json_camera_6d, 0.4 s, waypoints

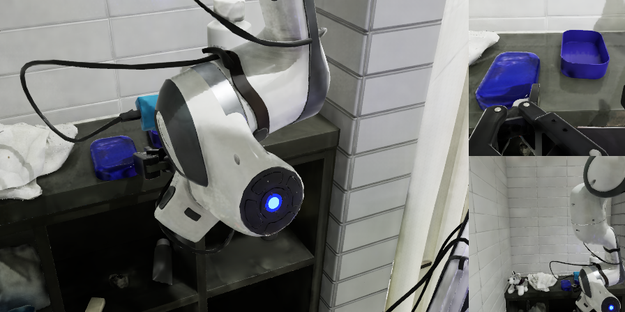R -90 -12 811, -38 -16 91, 92 -18 35, 82. Camera 441, 0 -86 -51
{"arm": {"position": [-0.090, -0.012, 0.811], "rotation": [-0.110, -0.970, -0.219, 0.920, -0.183, 0.346], "gripper": 0.082}}

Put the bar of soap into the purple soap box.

{"arm": {"position": [-0.115, 0.074, 0.798], "rotation": [-0.145, -0.962, -0.232, 0.890, -0.229, 0.394], "gripper": 0.082}}
